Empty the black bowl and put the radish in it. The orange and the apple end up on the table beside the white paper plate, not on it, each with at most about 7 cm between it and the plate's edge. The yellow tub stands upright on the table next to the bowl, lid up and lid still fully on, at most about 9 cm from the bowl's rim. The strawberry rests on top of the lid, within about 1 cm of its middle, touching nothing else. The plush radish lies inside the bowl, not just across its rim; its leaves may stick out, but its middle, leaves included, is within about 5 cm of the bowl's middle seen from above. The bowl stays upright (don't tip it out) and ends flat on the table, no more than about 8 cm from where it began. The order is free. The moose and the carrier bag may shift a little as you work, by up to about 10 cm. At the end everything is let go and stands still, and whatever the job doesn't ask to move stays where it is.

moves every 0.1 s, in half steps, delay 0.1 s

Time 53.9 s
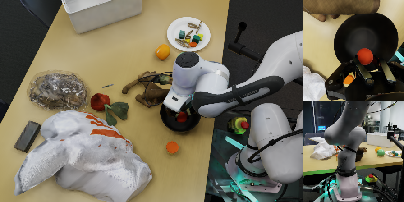C563 R528747359501599487600500509041e629628336

R487442433496544501490
R482462415496546499490
R481478404496546499490
R486486416496538499490
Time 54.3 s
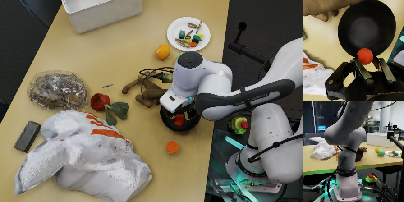C563 R525742351498599487599501490041e634630334

R481496419498536501490
R478500422497536503490
R476504426497534503490e496498499
R485502447497524503490e499500502
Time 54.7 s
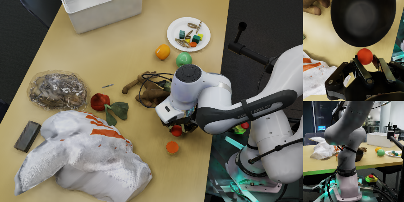C563 R521742339496599488595500469041e633629333

R487508459498520501490
R490512465496520501490
R489516467498518501490
R490516470498516499490
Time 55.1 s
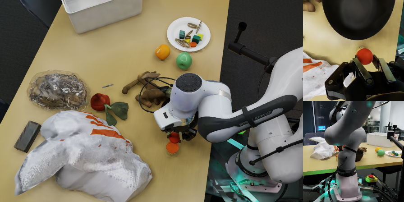C563 R519744334493599488592501460041e631629334

R491516474498514499490
R492512477498512499490
R492512479498512499490
R492512479498510499490
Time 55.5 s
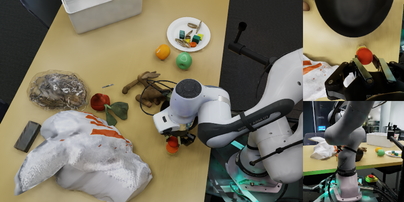C563 R519747332493599488589501455041e629628333

R494510479498510499490
R494506484498506499490
R495502488
R497498491
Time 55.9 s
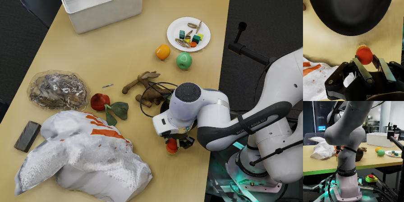C563 R518749330492599488588501452041e627627333

R497496491
R498496491
R498496491
R498496493
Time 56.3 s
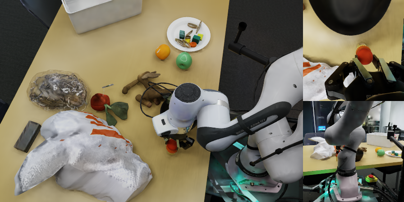C563 R518748329492599488588501452041e627626333

hold
hold
R501500504
R500500506
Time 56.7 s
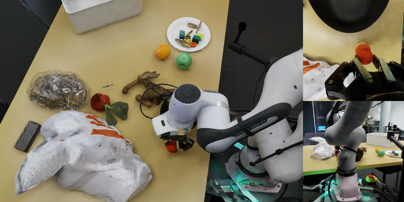C563 R518748328492599487587501452041e627626333

R501500504
hold
hold
hold
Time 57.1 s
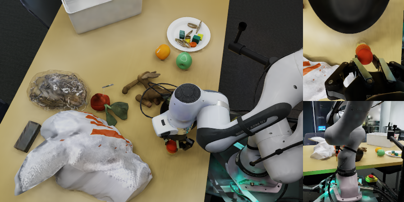C563 R518748329492599487587501451041e627626332

hold
R501506498
R499510496
R499510496
R499514496
R499516496
R499514496
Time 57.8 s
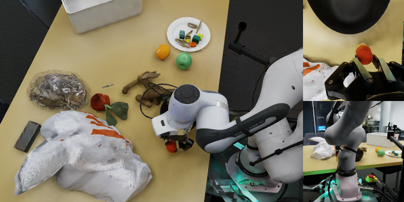C563 R518749329493599488587500451041e625626332

R502512494
R502510494
R502508494
R502506494499500502514
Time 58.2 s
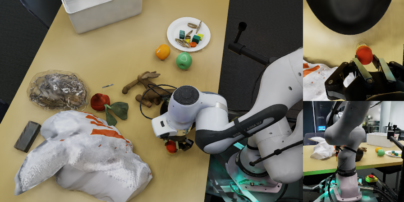C563 R518751329493599488587500451041e624625332

R502504494498500501505
R502504494498500501505
R502504494
R501504496
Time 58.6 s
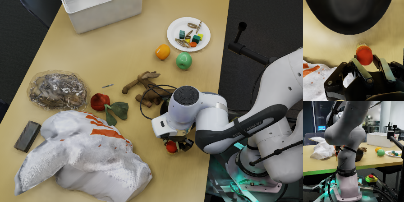C563 R518751329493599488587500451045e624625332

R501502496
hold
hold
hold
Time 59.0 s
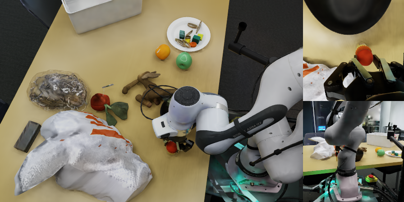C563 R518751329492599488587501450045e624625332

hold
R499498498500498500524
R499498498500498500524
R499498498500500500521
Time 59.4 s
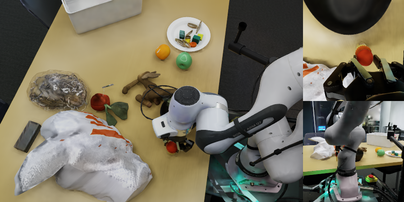C563 R518751328492599487587500451052e624625332

R498498499500500500513
R499498502500500500505
hold
hold
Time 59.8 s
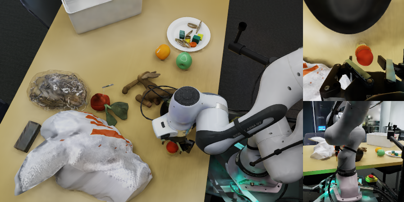C563 R518751328492599487587500451070e625625332

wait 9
R498464501
R497428503
R492420506501508498500
R488426507500516500500
R474448515501524498500
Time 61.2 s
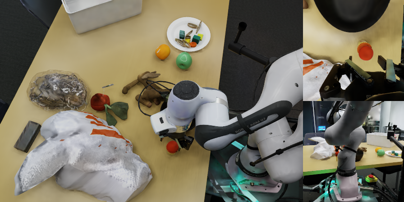C563 R516744329491599487587501451070e628627333

R463468526501530496500
R457484533502540494500
R454496536502548492500
R448504541505554491500
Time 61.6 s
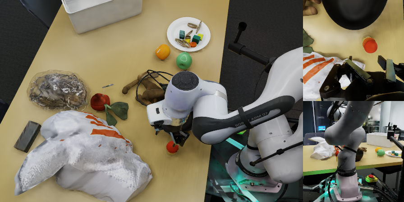C563 R510737333487598487577502437070e627627332

R441510543504556493500
R432512544504558493494
R427514547504558495494
R423516548504558495494
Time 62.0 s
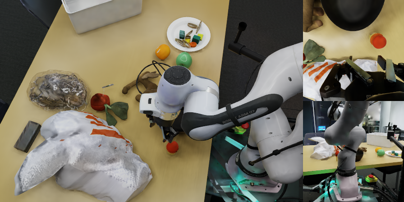C563 R503736338485598490561501421066e621624330

R420518549504558495500
R418518548504558493500
R418518548504558493500
R417518548502558494500
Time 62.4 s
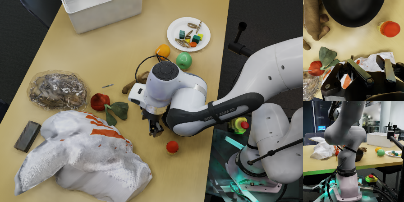C563 R493735345483598494537501407062e609621328

R417520546502558494500
R417520546502558494500
R417520546502558494500
R416522543501558496495
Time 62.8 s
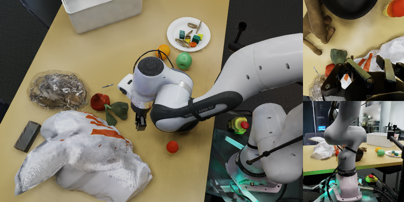C563 R482735353483599499507500400062e596619327

R416522543501556496495
R416524542501556496495
R418526542501558496500
R419530540501558496500
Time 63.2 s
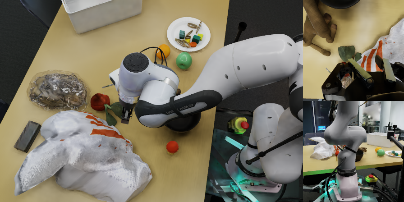C563 R472735360483598503480500402057e585620327

R419532538501558496500
R422536537501554496500
R427536532501548496500
R437536527499540496500
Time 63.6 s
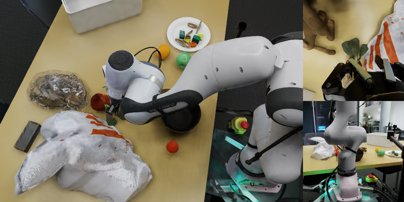C563 R462736366484598508455500411057e575622327

R455534518499530496500
R462532514499526496500
R470530510499522496500
R472528508497522495500
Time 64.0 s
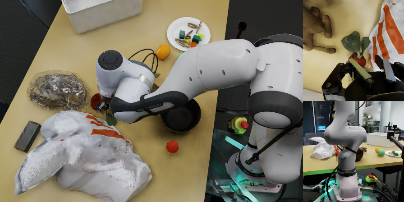C563 R456738369485598510444500417057e568624327

R475528507497520495500
R477528506498518493500
R480530504498518493500
R482530503498518493500
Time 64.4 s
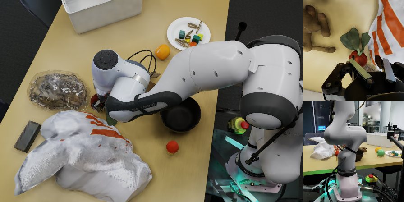C563 R453739371485598511438499421057e564625327

R487528502498516493500
R492526500498512493500
R497524497498508493500
R500522494498506493500
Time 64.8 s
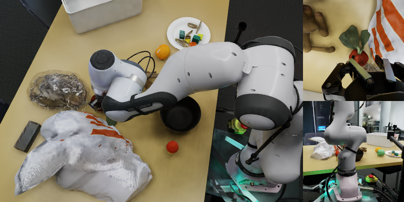C563 R451740372485598512435499424057e562626327

R500522492498506493500
R500522492498506493500
R498520493498504493500
R498514493
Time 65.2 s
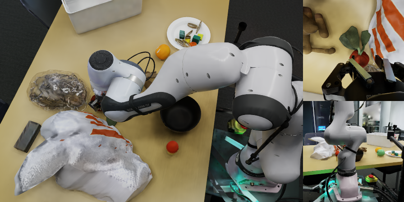C563 R452742372487599511433500425057e561627327

R495508494
R497502497
hold
R502496501
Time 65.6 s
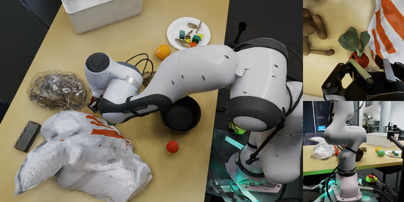C563 R451743371489599511433501426057e559628327

R504496501
R504498499
R504498499
R504498499
R504498499
R502498499
R503498497
R508504500500486500500
R513512504500472500500
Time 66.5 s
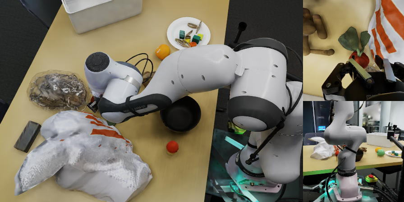C563 R451743371489599511434501425057e559628327

R512528508500474500500
R510540509499482502500
R502552509501490504500
R494560506503494505500
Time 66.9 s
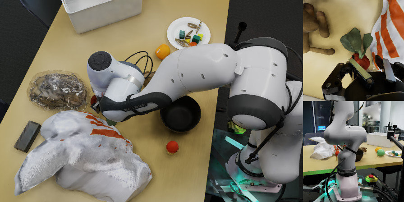C563 R453746372489599509441501419057e558628328

R489560507503496505500
R487556509503496503500
R487548509503496505500
R486538510503496505500
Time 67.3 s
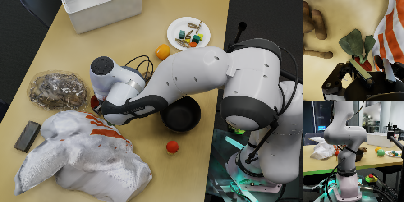C563 R453753372489599509441501419057e555630328

R486532510503496505500
R487528509503496505500
R487526509503496505500
R487526509503496505500
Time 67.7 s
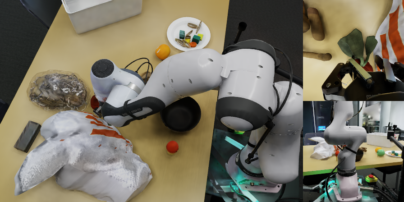C563 R453756372489599509441501419057e553631328

R487522509
R489520509
R489518509
R488516507
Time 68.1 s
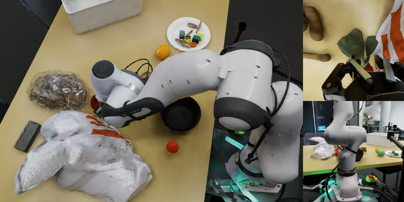C563 R452757373489599509441501419057e553632328

R488514507503498503460
R488514507503498503460
R488512507503498505460
R488512507503498505460
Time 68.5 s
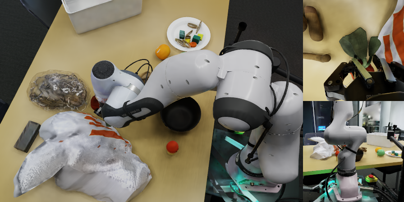C563 R452758373489599509441501419036e552632329

R491512508503498503463
R496512505502498501470
R499510504502498501473
R499510504500498500474
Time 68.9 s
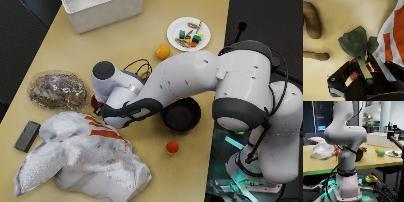C563 R451758373487599510442500419025e552632329

R501510504500498500475
R501510502501500498475
R501510502
R503510503
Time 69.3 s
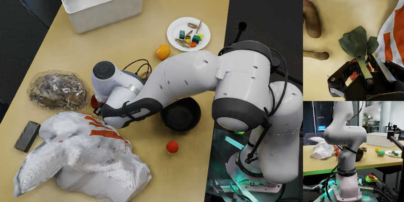C563 R451758373486599509443500418024e552632329

R503510503
R503510503
R503510503
R503510503
R503510503
R503510503
R503510503
R503510503
R503510503
R503510503
R503510503
R503510503
R503510503
R503510503
R503510503
R506466502
R510424501499500496490
R528384498495500490490
R546348493489500482490
R544368492490500484490
R566372489489500482490
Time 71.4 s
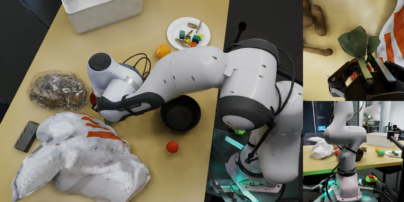C563 R452745373491599505442499418024e557629328

R588384485487500479490
R607408484488498478490
R615424485487498479490
R618440483489498482490
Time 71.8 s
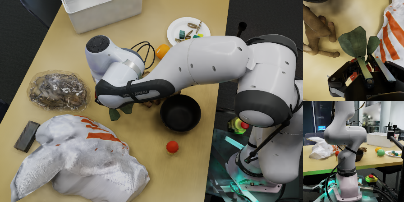C563 R462734372499600499442498418024e565625328

R625456481491500483490
R632466479491500483490
R632470479491500483490
R634470480491498483490
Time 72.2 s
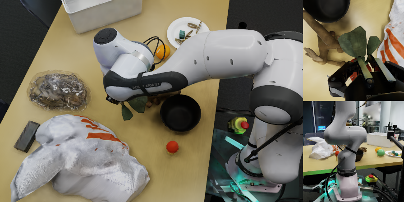C563 R475732370507599493442498419023e573623329

R634470480490498484490
R634470480490498484490
R634470478490500484490
R634470478490500484490
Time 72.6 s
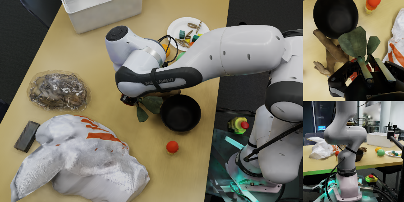C563 R490731368515598487442498418023e581621328

R632470479490500484490
R632470479492498485490
R632472479492498485490
R630472479492498485490
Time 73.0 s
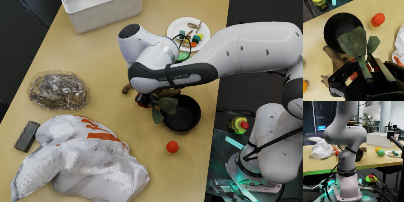C563 R505730365522596482442498419023e589620328

R630476479490500484490
R632478479488500484490
R625482481490500484490
R608492482491500487490
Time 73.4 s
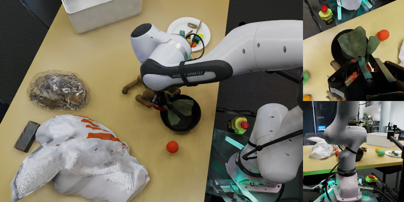C563 R518729363528593477442497419023e595619328

R592500486493500488490
R571514488495498488490e526500491
R557526492495498488490
R542538494497498491490
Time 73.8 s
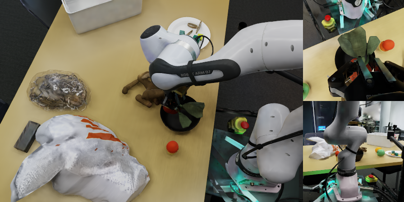C563 R527732362533590472441496419023e599619328

R530544499498498491490
R519546499500500494490
R515542500
R510534501499500496490
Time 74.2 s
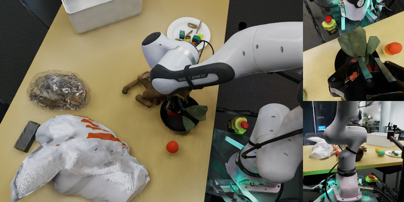C563 R530740361536589471442497418023e595619328

R511524499
R509518498
R509512498
R509510498
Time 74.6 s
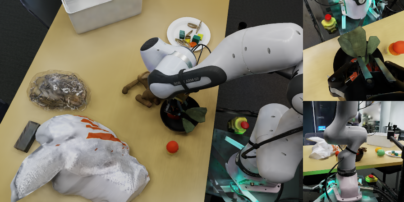C563 R531744361538588471443498418023e591620329

R509510498
R509508497
R509504497
R509500497
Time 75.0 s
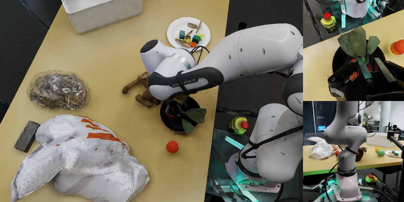C563 R530747361538588471443498418023e589620329

R509496497
R509494498498504499527
R509494498498504499527
R509492498498504499527
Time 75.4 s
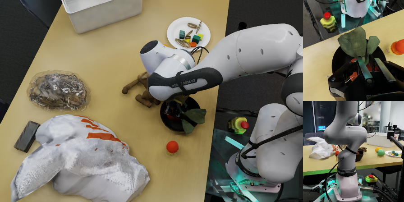C563 R530747361538588471443498418030e589620329

R509492498500502500520
R507492496500502500511
R507492496
R506492495
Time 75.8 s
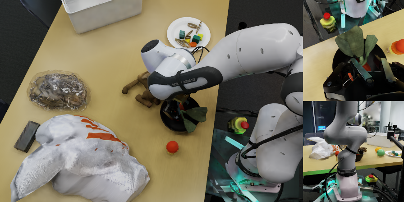C563 R531747362538588470442498419049e589620329

R506492495
R506492495
R505494497
R505496497
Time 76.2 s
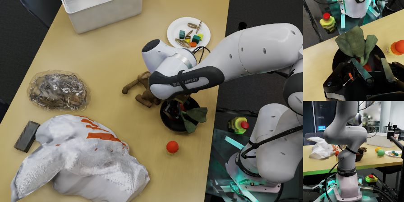C563 R531747361537588470442497419049e590620329

hold
hold
hold
hold
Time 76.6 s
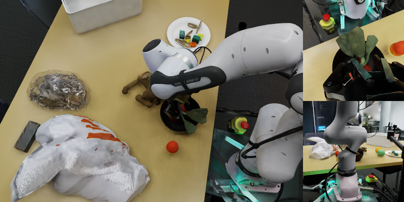C563 R532746361537588470441497419049e591620329

hold
hold
hold
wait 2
R488466511
